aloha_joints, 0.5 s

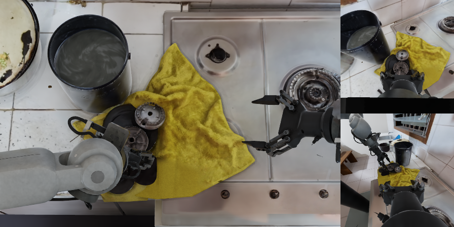R joints 56 10 -109 104 61 -4 -46, 439 -183 164, 20 76 -61, 97 -26 0, 89. L joints -14 -45 69 -120 -124 30 -66, 416 71 64, 41 -13 -90, -42 -91 -6, 89. Camera 125 -22 1222, 30 0 -95, 1 -100 0
[-0.246, -0.794, 1.213, -2.091, -2.157, 0.525, -1.154, 1.00, 0.983, 0.180, -1.905, 1.815, 1.068, -0.073, -0.803, 1.00]

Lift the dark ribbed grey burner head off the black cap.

[-0.283, -0.838, 1.305, -2.048, -2.118, 0.470, -1.120, 1.00, 0.983, 0.180, -1.905, 1.815, 1.069, -0.073, -0.803, 1.00]
